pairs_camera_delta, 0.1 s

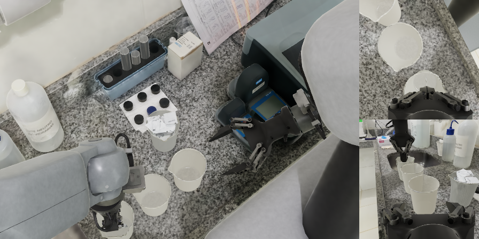R 87 85 1018, -85 46 25, -30 -83 47, 89. L -135 224 965, 1 49 87, 17 86 -48, 2. Camera 1016, 0 -49 -87

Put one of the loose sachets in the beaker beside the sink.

R: position x=+0 y=+0 z=+0 grip=+1 | L: position x=-3 y=+2 z=+5 rotation rx=-0.3 ry=-0.8 rz=+0.2 grip=-2
